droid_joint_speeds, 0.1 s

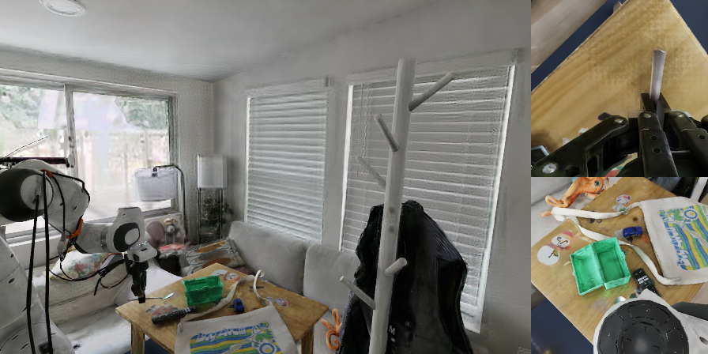R joints 8 -18 33 -148 6 134 70, 338 269 26, 8 -5 -100, 55 83 0, 7. Camera -54 -733 618, 71 70 -13, 70 -71 3

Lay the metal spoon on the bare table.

[-0.01, 0.01, 0.01, 0.00, -0.02, 0.00, 0.04, 1.00]
